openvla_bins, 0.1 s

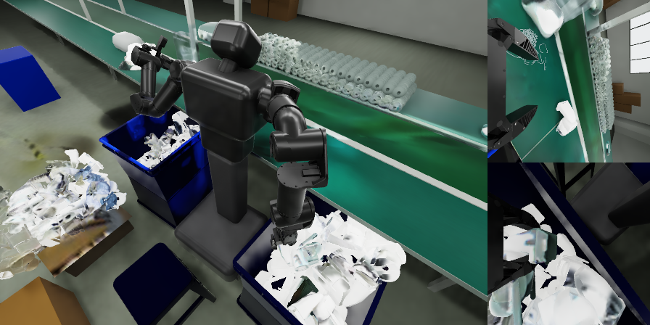R 166 351 963, 8 61 79, 98 -21 6, 52. L -369 -566 1385, 73 11 68, 47 65 -60, 94. Camera 847, 0 -68 -73

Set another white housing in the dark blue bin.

130 133 133 128 128 128 34 128 128 128 128 128 128 255
